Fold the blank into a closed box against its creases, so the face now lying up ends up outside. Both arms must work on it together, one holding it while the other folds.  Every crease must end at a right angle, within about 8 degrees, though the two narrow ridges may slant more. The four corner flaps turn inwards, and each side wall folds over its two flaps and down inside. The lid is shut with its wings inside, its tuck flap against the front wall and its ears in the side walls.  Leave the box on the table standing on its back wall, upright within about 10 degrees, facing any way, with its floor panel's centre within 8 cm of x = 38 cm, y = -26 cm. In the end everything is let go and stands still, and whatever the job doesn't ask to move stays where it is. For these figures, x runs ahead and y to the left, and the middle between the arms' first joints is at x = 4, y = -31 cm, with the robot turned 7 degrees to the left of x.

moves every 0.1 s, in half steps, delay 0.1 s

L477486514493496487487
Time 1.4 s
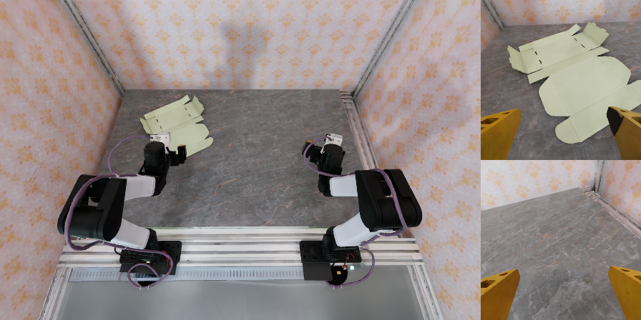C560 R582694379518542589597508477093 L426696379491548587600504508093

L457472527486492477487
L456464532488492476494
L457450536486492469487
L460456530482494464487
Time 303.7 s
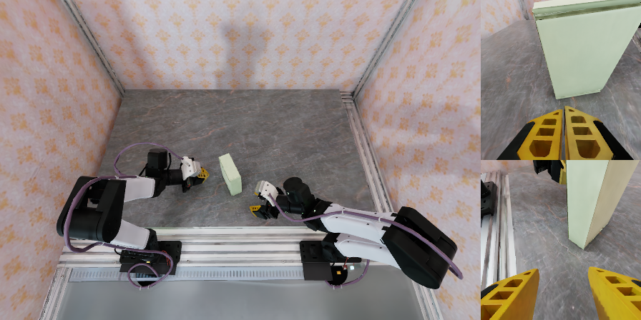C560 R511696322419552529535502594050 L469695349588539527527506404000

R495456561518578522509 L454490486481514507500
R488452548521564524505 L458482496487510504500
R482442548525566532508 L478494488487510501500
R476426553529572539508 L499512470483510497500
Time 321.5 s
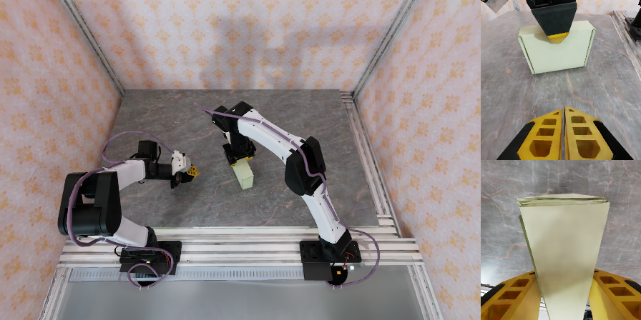C560 R500691358503600493592500540041 L462693348588543517520499402000

R500500500
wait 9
R500500500
R500498500500500500514
R500498500500500500506
R499496501500500500511
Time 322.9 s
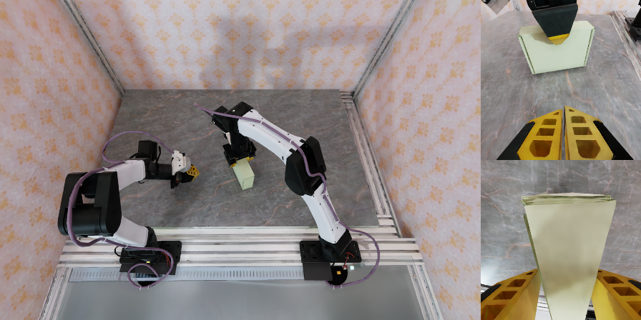C560 R500691358503600493592500540049 L462693348588543517520499402000

R499496501500500500507
R499494501500500500518
R499492501500500500513
R502478496506500503509
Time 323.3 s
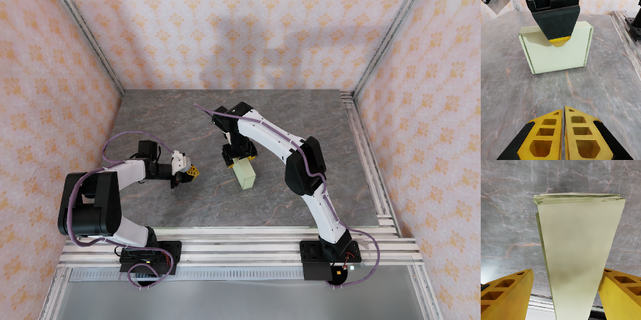C560 R500691358503600493592500540066 L462693348588543517520499402000

R503464489514500506500
R507450482520500509500
R506430486527500513500
R500416489536500518500
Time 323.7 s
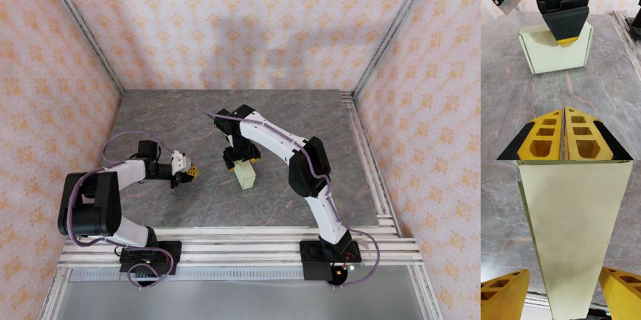C560 R503691354503600493592500540071 L462693348588543517520499402000

R502420487541502519500
R509432475545504518500
R511438471550504521500
R511438471555506522500
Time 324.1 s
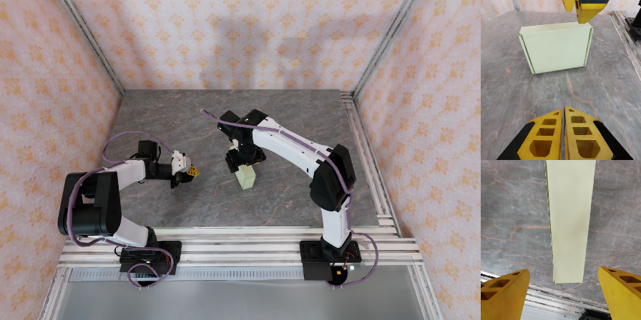C560 R506681346496600509591500542071 L462693348588543517520499402000

R508432476557506525500
R497442500546508522500
R490458518534510518500
R487474529522510512500
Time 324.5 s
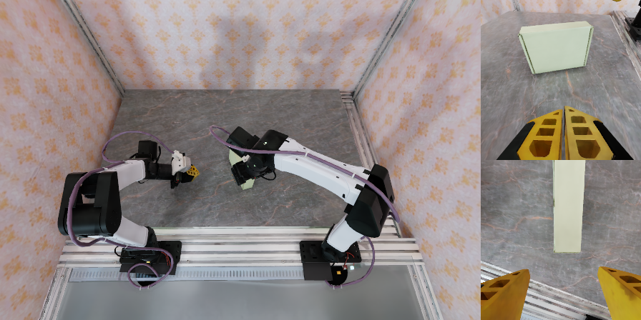C560 R508675339489596524590500544071 L462693348588543517520499402000

R491486525515508507500
R495488521514506506500
R495488518513506505500
R497488514510504504500
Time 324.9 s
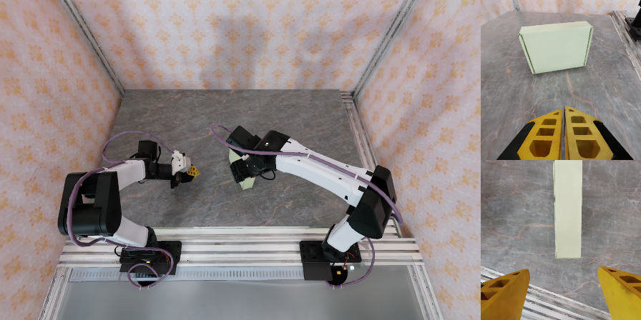C560 R507674341487595529591500542071 L462693348588543517520499402000

R497486511507504504500
R498488504506502503500
R499490501
R500492500
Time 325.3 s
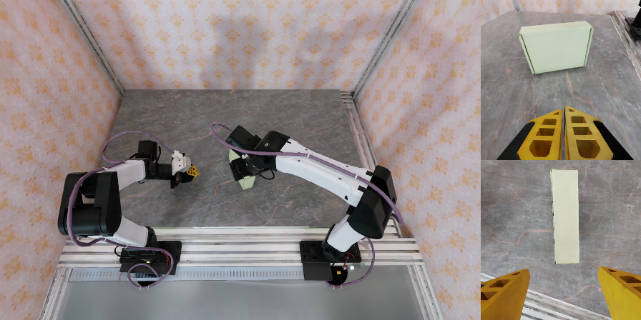C560 R507673343487594533592499540071 L462693348588543517520499402000

R500496497
hold
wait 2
L500500500500500500540
L500500500500500500540
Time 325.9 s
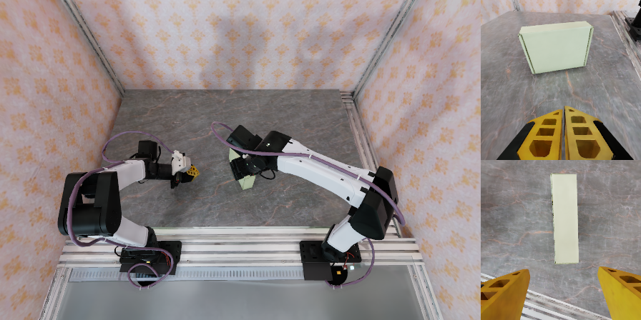C560 R507672343486593534592500539071 L462693348588543517520499402007

L500500500500500500540
L500500500500500500531
L500500500500500500522
L500500500500500500507
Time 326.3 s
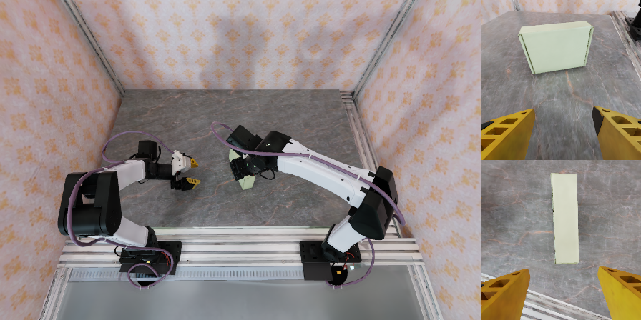C560 R507672343486593534592500540071 L462693348588543517520499402068

hold
hold
hold
hold
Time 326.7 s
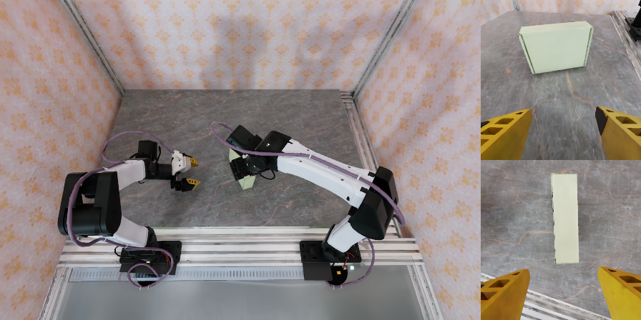C560 R507672343486593534592500540071 L462693348588543517520499402068

hold
hold
hold
hold
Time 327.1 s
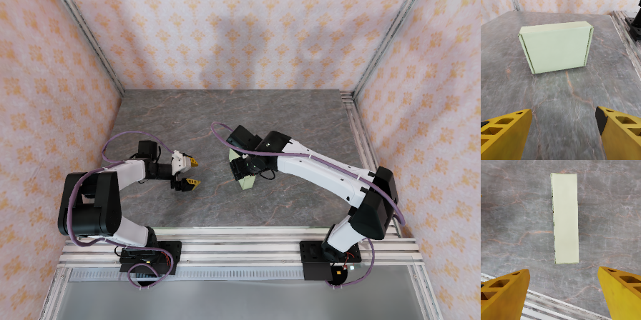C560 R507672343486593534592499540071 L462693348588543517520499402068

hold
hold
hold
hold
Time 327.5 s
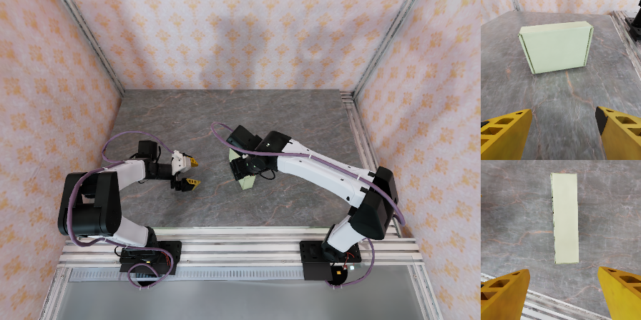C560 R507673343486593534592499540071 L462693348588543517520499402068

done
